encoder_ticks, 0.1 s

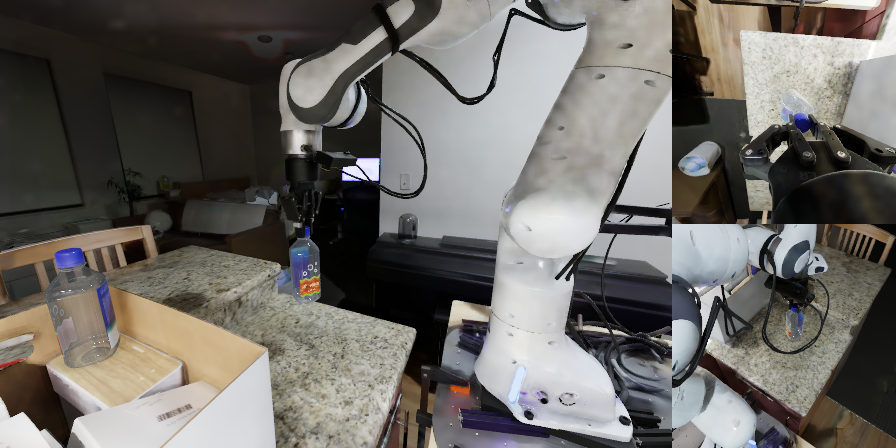R joints -4 -18 7 -140 4 123 0, 443 25 313, 0 1 -100, -3 100 1, 30. Camera 108 537 478, 43 -87 -24, -90 -44 -2
1997,1839,2127,459,2090,3446,2045,30

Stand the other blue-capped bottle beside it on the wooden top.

2013,1842,2163,545,2092,3370,2116,0
